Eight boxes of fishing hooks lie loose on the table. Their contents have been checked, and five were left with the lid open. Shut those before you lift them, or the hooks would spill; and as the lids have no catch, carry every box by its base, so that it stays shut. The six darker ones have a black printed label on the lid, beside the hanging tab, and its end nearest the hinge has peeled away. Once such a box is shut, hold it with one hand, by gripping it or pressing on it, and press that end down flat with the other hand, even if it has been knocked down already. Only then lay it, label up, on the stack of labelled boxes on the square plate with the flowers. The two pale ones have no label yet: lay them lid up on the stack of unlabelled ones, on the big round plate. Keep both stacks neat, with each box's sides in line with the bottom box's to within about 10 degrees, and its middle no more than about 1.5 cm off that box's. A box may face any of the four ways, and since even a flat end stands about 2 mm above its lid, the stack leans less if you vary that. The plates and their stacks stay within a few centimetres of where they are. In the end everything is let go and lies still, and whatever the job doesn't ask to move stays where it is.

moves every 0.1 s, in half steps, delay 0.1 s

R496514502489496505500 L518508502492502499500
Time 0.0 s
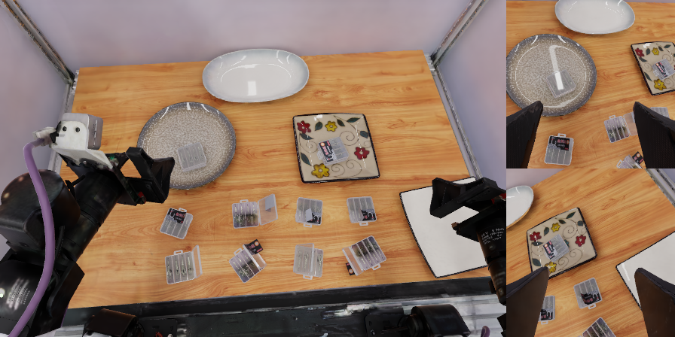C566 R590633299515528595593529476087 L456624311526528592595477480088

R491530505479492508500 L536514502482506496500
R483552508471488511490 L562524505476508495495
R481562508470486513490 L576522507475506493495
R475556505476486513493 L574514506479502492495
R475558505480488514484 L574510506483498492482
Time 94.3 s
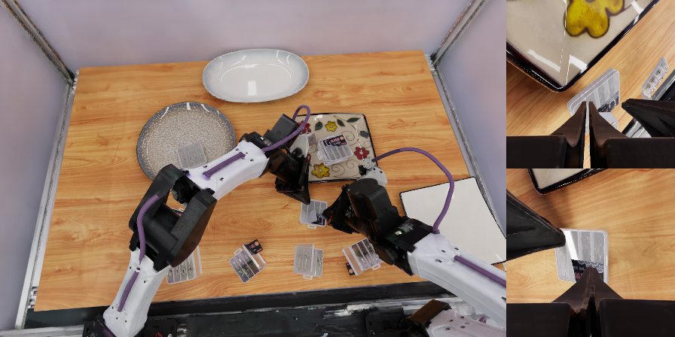C566 R545692305476577559589541482000 L538698314566574490570434471000

R468516498 L484522498501498512500
R462510500 L484522498501498512500
R459498503 L484522498501498512500
R456486511 L484522498501498512500
R466482516 L484522498501498512500
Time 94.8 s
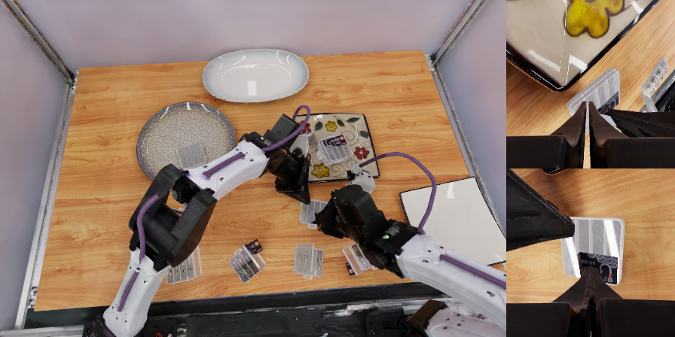C566 R539694303475578557590540484000 L538697314566574490570434471000

R470494513 L484522500501498512500
R479506508496504498500 L484522498501498512500
R483512504494504495500 L484522498501498512500
R487512507 L484522498501498512500
R491512509 L484522500501498512500
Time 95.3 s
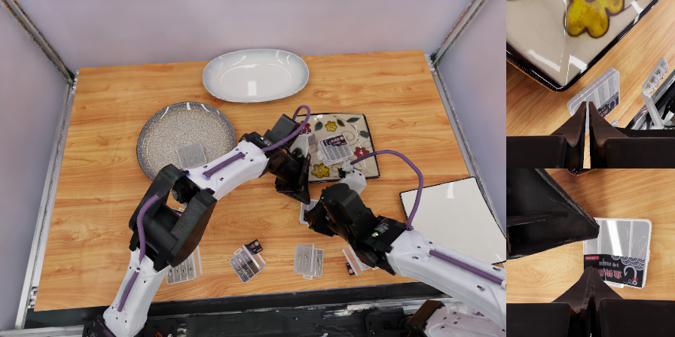C566 R534693304475577558590541484000 L538697314566574490570434471000

R497516510 L484522498501498512500
R497518510 L484522498501498512500
R499516510 L484522498501498512500
R501518508 L484522498501498512500
R502516504 L484522498501498512500
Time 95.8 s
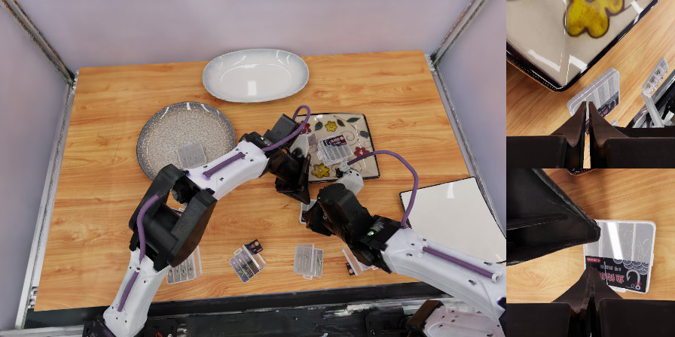C566 R533695304475578558590541484000 L538698314566574490570434471000

R504516500 L484522498501498512500
R504518498 L484522498501498512500
R506518499 L484522498501498512500
R506518497 L484522498501498512500
R506518497 L484522498501498512500
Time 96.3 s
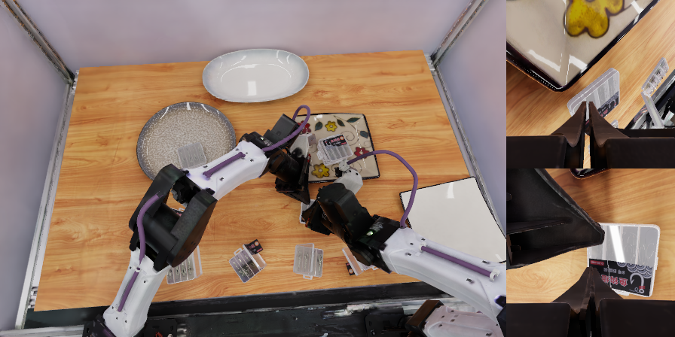C566 R533695305474577559589542484000 L538698314566574490570434471000

R506516497 L484522498501498512500
R506514497 L484522498501498512500
R509514493496502496500 L484522498501498512500
R509514491494500495500 L484522498501498512500
R511514491494500495500 L484522498501498512500
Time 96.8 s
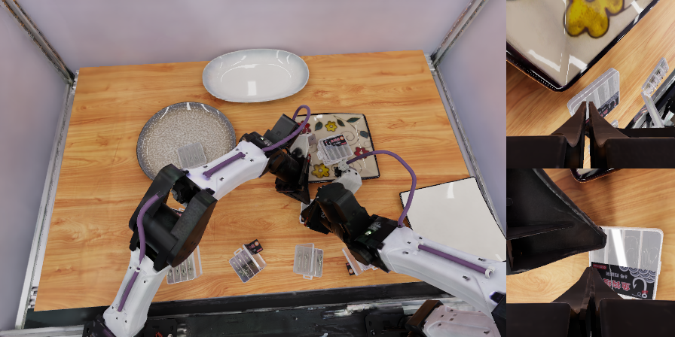C566 R532695306474576559589543484000 L538698314566574490570434471000

R511514491494500495500 L484522500501498512500
R509512491494500495500 L484522498501498512500
R509512491494500495500 L486504502503498510500
R509512491494500495500 L489484507507498507500
R507508491 L489456509507498507500
R507504493498500498500 L489428511507498507500
R504484496500500498500 L479420524507498507500
R502464500502500500500 L472412537510500503500
R502436500 L466412546511500495500
R504410500500500498500 L460420554511500491500
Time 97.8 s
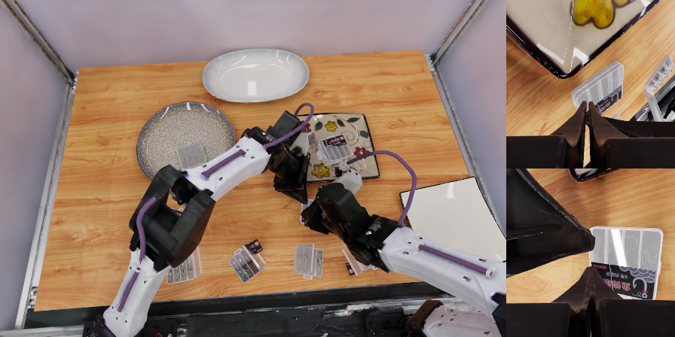C566 R533695305475577559589542483000 L535695314561579490574439472000

R503410508495496489540 L448430552509500491500
R504420517490494483540 L448430548509500491500
R512454516481492472540 L457426541510502487500
R525486511474492463540 L464424532510502487500
R532508506471492458540 L471422527510504485500
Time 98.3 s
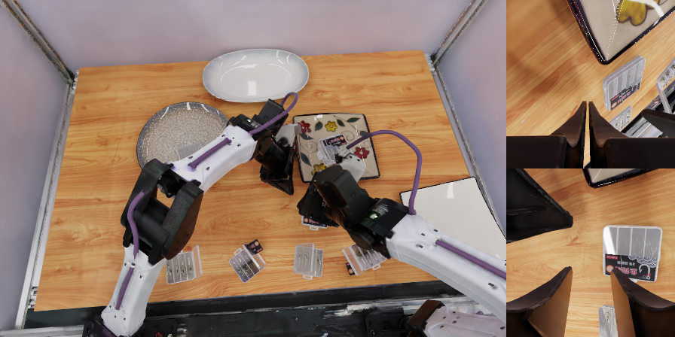C566 R533685307482583553593532481047 L526695319558581490576441473000

R532508504470492460533 L471418525510502483500
R525500507476492467511 L473418523510502483500
R521494510481492472505 L473416521510502483500
R515488510488492483500 L482414516510502483500
R511486507491494487500 L484412512508504481500
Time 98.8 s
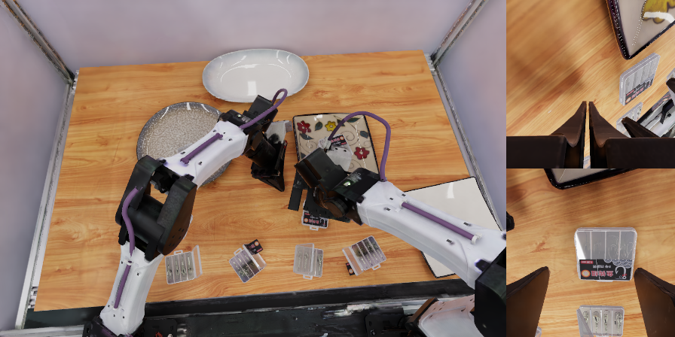C566 R537691307501593536598506480086 L521696322557581491577442473000

R509486511495494491500 L487410511508504481500
R502482514499496494500 L489410511508502481500
R500484516 L486410513510502481500
R498484516502498500500 L484410514510502481500
R496480518 L486410515510502481500
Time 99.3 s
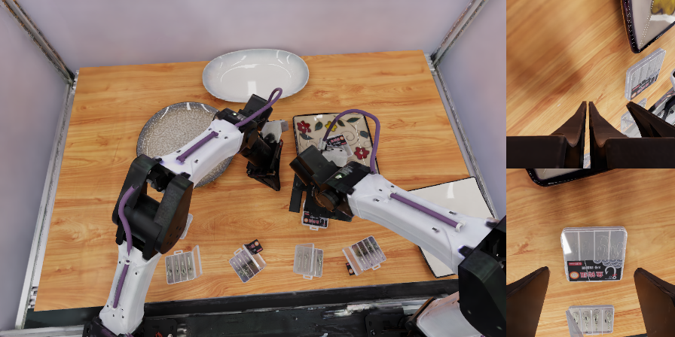C566 R539692306507595530598498482086 L518696322557581490577442472000

R496480520 L488410515510502481500
R494476519506498503500 L492412513508502481500
R494474519506498503500 L497412510508502481500
R494474519506498503500 L499412510508500481500
R494476519506498505500 L501412512510500481500
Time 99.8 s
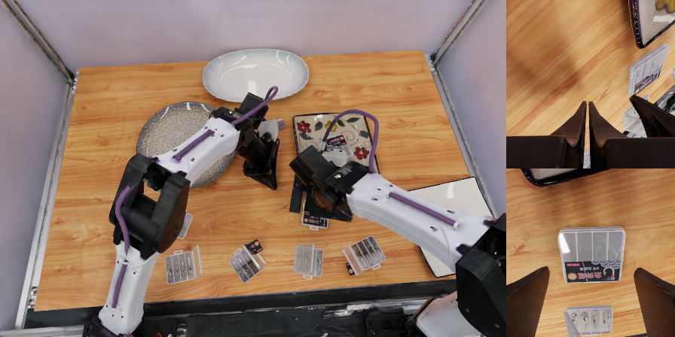C566 R539693306508595529598497482086 L516695322557581489577442472000

R494478517506498505500 L501412512510500481500
R499486510 L501418512510500483500
R497490506 L503436508508500487500
R496492502 L504462504505502493500
R496492502 L506486501
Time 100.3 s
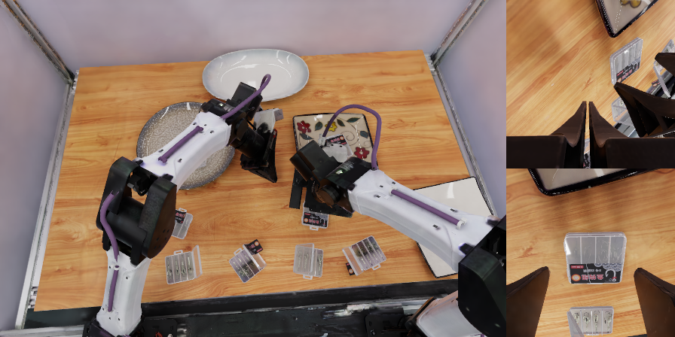C566 R539691308507595531599498483086 L516685324563577493572438470000

R498494502 L504500502
R498494500 L504504504
R498494500 L504504504
R498494500 L504508502
R498494500 L504510502
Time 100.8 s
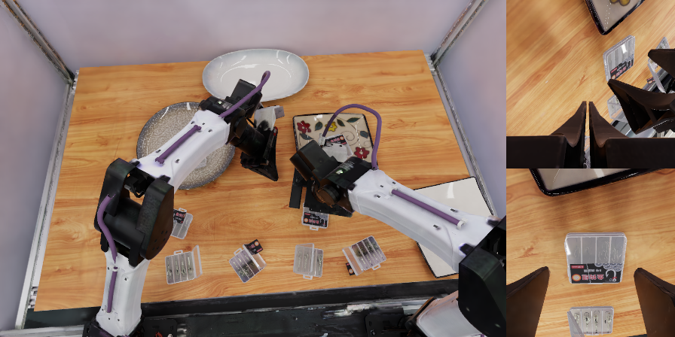C566 R539691308507595531599498483086 L516683324564576493571437469000

R498496500 L502510502
L502510502
L500512500
L500512500
L500512500
L500512500
L498512502
L498510502
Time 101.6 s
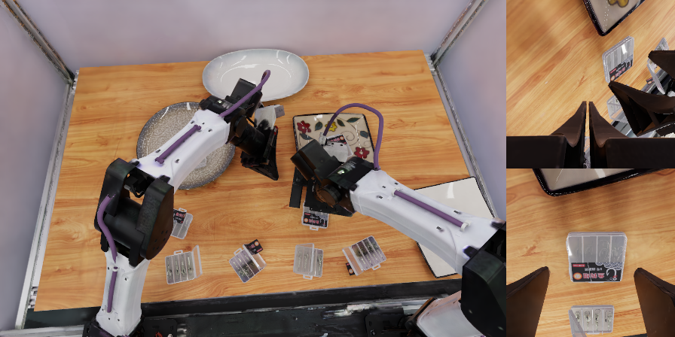C566 R539690308506595532599499483086 L516683324564576493571437469000

L498508502
L500504502
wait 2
R502510498
R504516496
R507524495
R511532493
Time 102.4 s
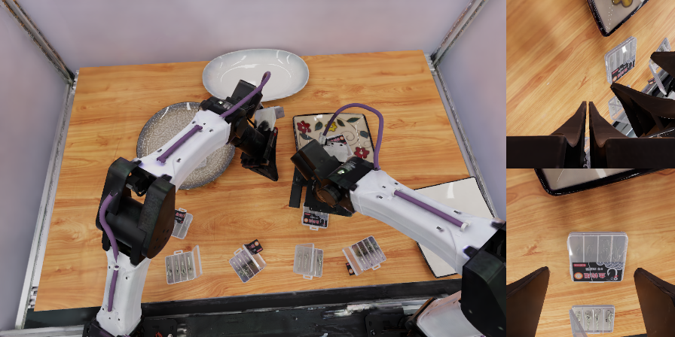C566 R539690308506595532599500483086 L516684324564577492572437470000

R511536491
R509536493
R504528496
R504528496
R504530496
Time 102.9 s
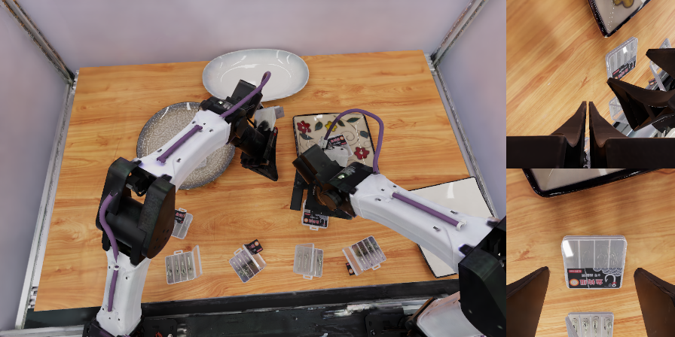C566 R539693308505594532599500483086 L516684324564577493572438469000

R505534494
R507536493
R507536493
R507536493494498495500
R507534491494498495500
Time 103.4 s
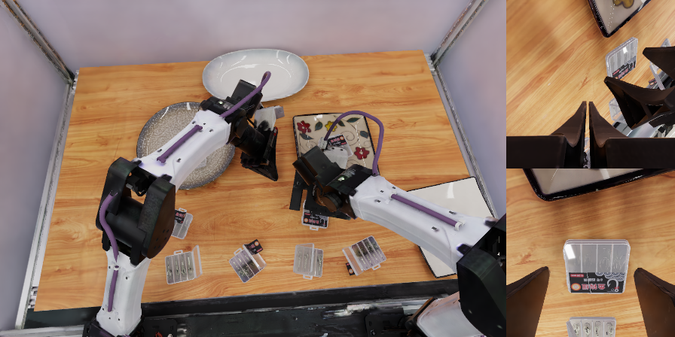C566 R539694308504594534599502483086 L516684324564577493572438469000

R509534491494498495500
R509532489495498493500
R509530489495498493500
R509530489495498493500
R509530489495498493500
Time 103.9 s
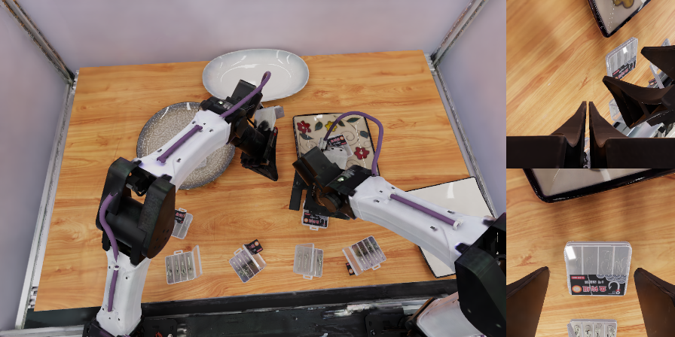C566 R539695308504594534599502483086 L516684324564577493572438469000

R509526491495498493500
R507516495
R502504500
hold
hold
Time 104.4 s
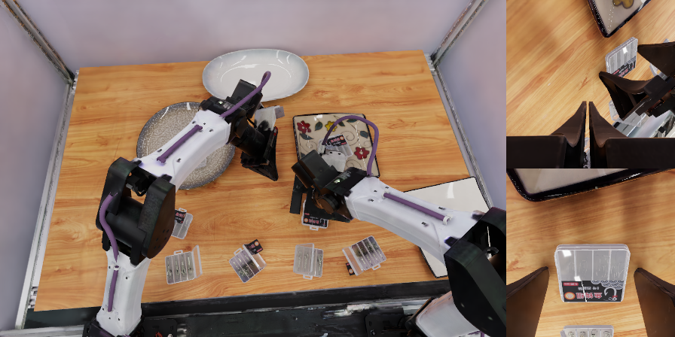C566 R540699307506595532599499484086 L516684324564577493572438469000

hold
R502500500500500500464 L485496486496492504500
R502500500500500500464 L469494476491482505500
R500500500500500500473 L447490456487476509500
R500502500500500500486 L428476441487472511500
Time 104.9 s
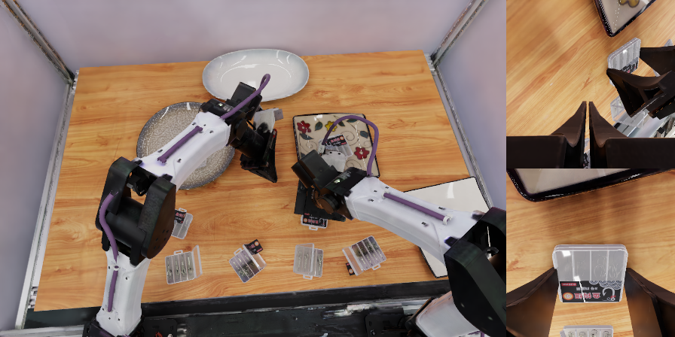C566 R540699307506595532599499484065 L515687322562578492574438473000

R502502500500500500486 L423450449493472507500
R500500500500500500486 L423442455500470504500
R500498502 L423450453498472504500
R500496502502502500490 L420464442493472507500
R500496502 L439476455493478505500
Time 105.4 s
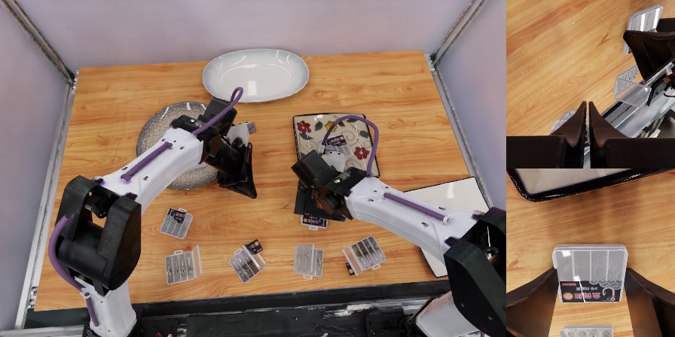C566 R540699307506595532599499484065 L500682311559581496580441489000

R498484504504502502490 L437480452493478507500
R495472507506502505490 L434480446493476507500
R493460509507502505490 L421482435491474509500
R493460509507502505490 L434480446493478505500
R494438513507498505490 L434480446491478505500
